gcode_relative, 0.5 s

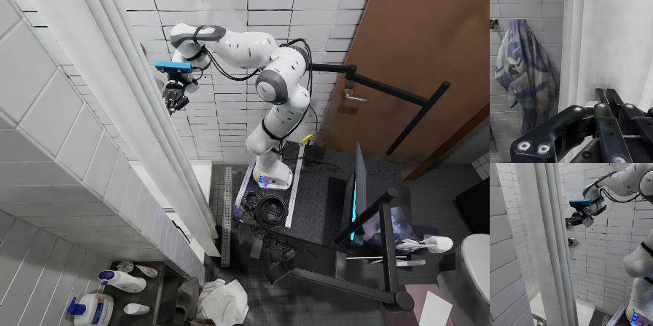R 378 157 505, -17 97 -17, 98 18 0, 5. Camera -79 699 1120, 16 -55 -82, -96 -27 0

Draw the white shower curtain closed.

G91 G1 X16.8 Y-52.8 Z0.0 A-0.8 B-0.1 C-6.5 S0.4
